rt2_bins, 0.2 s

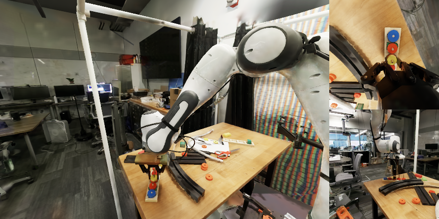R 569 164 37, -2 0 -100, 71 70 -1, 35. Camera 128 480 524, 72 -65 -24, -68 -73 -3

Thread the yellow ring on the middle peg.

0 128 128 128 128 128 128 255
